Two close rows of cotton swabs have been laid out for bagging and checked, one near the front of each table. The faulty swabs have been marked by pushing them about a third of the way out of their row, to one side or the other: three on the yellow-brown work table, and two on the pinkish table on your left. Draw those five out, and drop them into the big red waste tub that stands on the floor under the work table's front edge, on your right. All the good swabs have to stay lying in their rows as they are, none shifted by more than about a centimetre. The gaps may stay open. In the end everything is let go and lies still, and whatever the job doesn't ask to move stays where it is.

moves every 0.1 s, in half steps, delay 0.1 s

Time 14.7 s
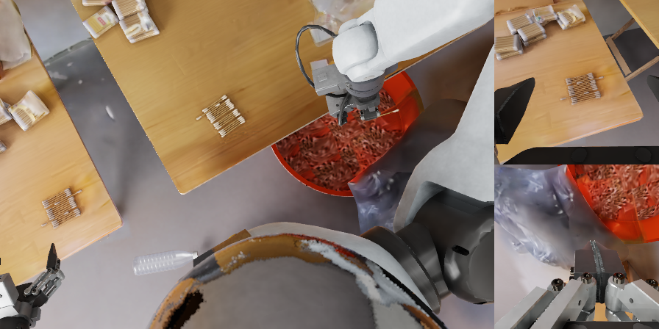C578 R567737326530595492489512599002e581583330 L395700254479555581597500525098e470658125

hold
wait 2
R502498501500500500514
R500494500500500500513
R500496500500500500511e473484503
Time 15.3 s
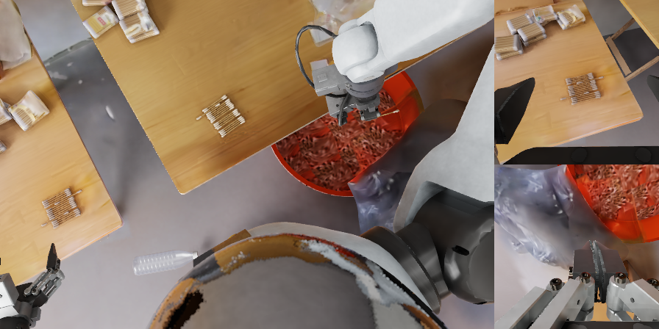C578 R567736326530595492489512599007e581582330 L395700254479555581597500525098e470658125

Re472486505
R504498500
hold
hold
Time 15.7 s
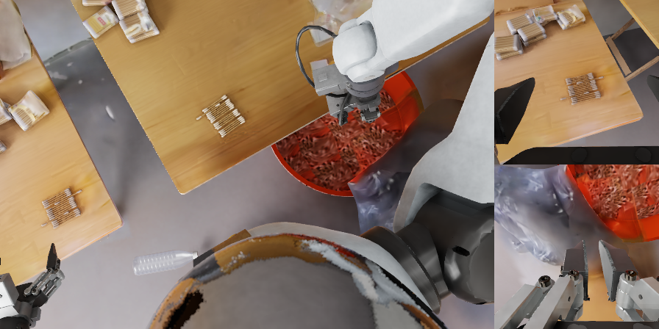C578 R567736326531595492489512599014e578581331 L395700254479555581597500525098e470658125

hold
R487502507499498502500e494500503
R455506523499490506500e482508508
R410514546502482513500e468518516
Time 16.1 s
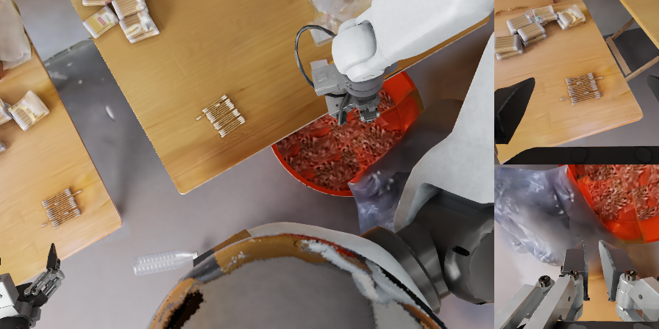C578 R565736327530595492487512598014e577581331 L395700254479555581597500525098e470658125

R362518558504476518500e457528524
R323518555501470523500e446540527
R289516545501468528500e441550529
R269510529499468531500e437558527
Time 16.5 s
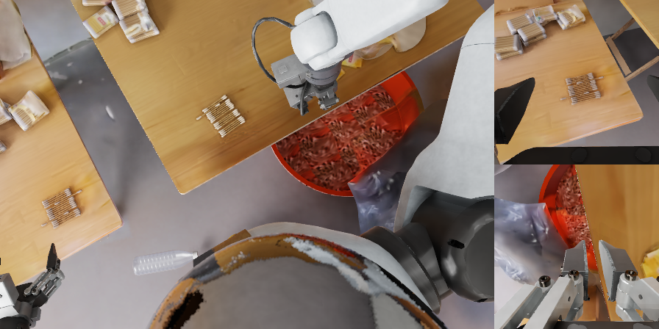C578 R537739336518598497468509594014e569587335 L395700254479555581597500525098e470658125

R260502508495470534500e437564522
R268494492493474533500e439566519
R290488479492478530500e447564514
R323482472493484526500e456558510
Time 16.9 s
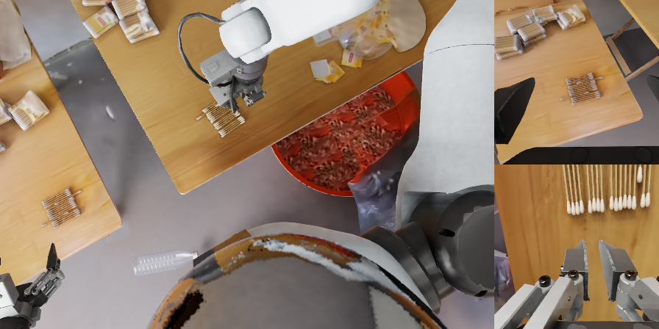C578 R492739337497600495448503585014e557598340 L395700254479555581597500525098e470658125

R366482473494490519500e468546505
R419488485496494511500e480528503
R466496495497498505500e493512501
R493500501
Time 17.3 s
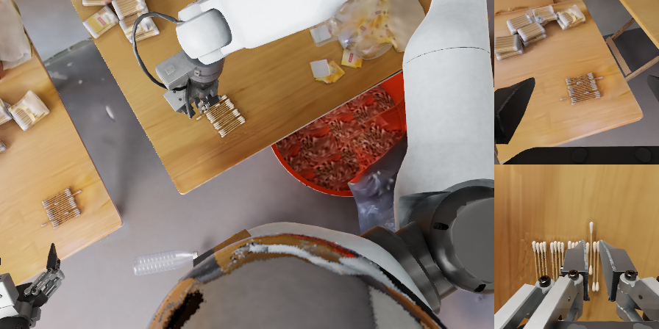C578 R470736332487599491442500581014e551606341 L395700254479555581597500525098e470658125

hold
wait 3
R497520498
R495540497
R496550495
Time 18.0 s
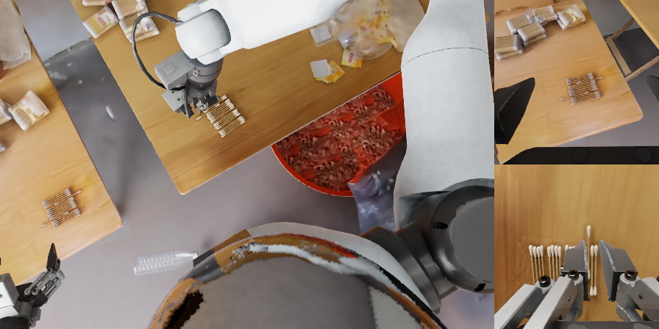C578 R469738332486598490442500581014e550608341 L395700254479555581597500525098e470658125

R495550497e464512498
R497540498e463500497
R501530503
R501518507
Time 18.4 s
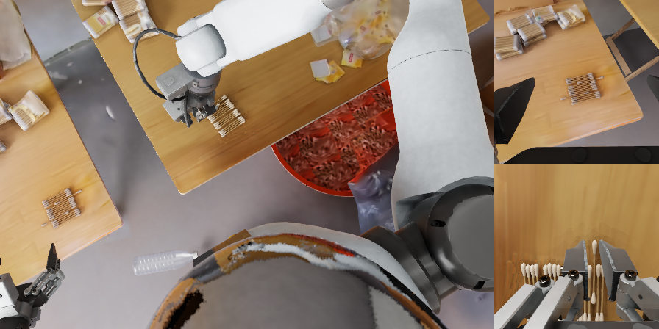C578 R467747330486598490442500581014e544611340 L395700254479555581597500525098e470658125

R501514503
R502508501502500501485e485490498
R501504503502500501485e485488498
R503502502501498498492
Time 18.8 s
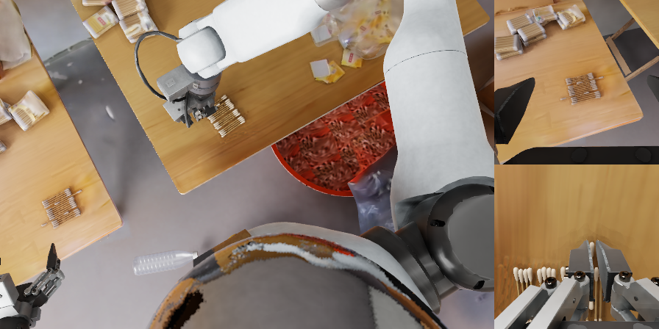C578 R467749331485598490442499582005e542611340 L395700254479555581597500525098e470658125

hold
hold
hold
R502494501
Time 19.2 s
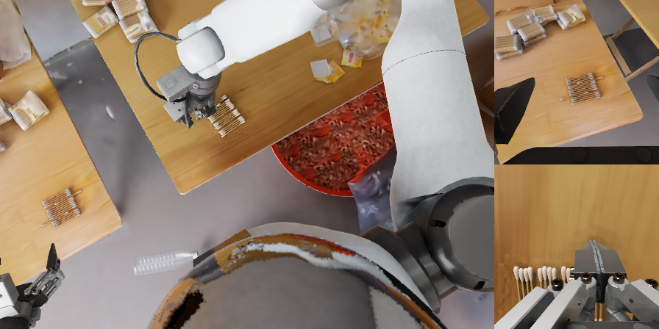C578 R467749331486598490442500581002e541610340 L395700254479555581597500525098e470658125

R502486501
R500468500
R500452500
R498442499e500444496
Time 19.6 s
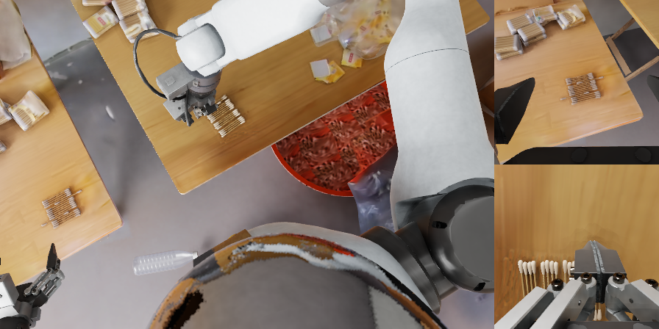C578 R468745331486599490442500581002e542607340 L395700254479555581597500525098e470658125

R497442498e497440494
R500466500
R501488498
R503500495
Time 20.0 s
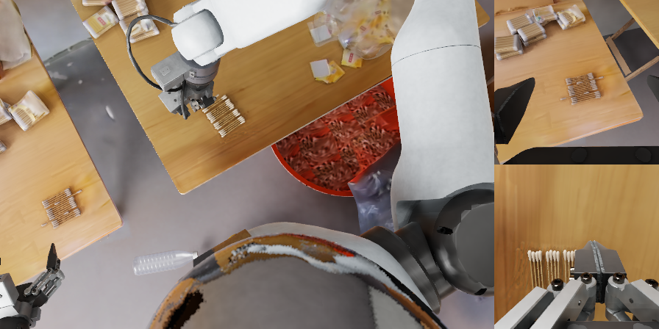C578 R467737332486599491442499581002e542599339 L395700254479555581597500525098e470658125

hold
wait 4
R524502511502502497499e509494500
R591510535506510485499e534482501
R683516558508520473499e567466499
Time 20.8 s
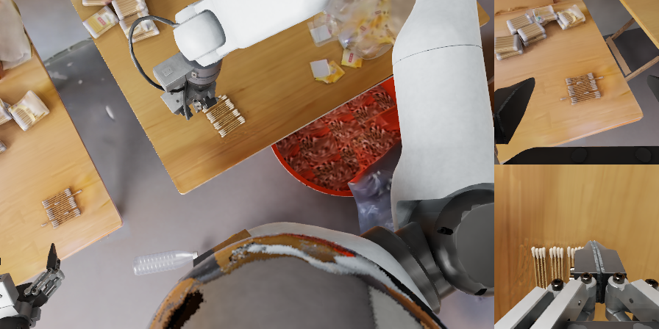C578 R471737333488599491443500582002e545598339 L395700254479555581597500525098e470658125

R758514559509528464499e596456492
R799508534506534457499e614454484
R806500490499536456499e619460475
R784492446495536460499e616468469
